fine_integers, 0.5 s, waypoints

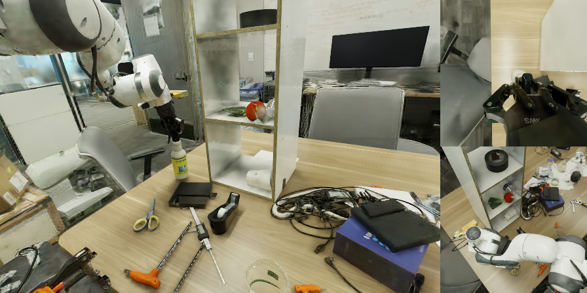R 735 353 228, 29 3 -96, 4 -100 -2, 31. Camera 118 -332 563, 74 54 -41, 56 -83 -7
73548,35303,22821,-30818,-593,-4542,3131

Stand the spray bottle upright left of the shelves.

73858,34347,21648,-31129,-264,-4396,13
